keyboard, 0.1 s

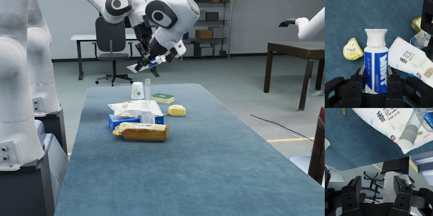R -82 217 1245, -57 69 45, -45 20 -87, 50. L -47 217 1361, 28 93 -23, -59 -3 -81, 27. Camera 477, 0 30 95, 100 0 0

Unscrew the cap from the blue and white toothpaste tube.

R> d16 r12 w6 e4 j5 L> a16 s1 e2 l1 x15
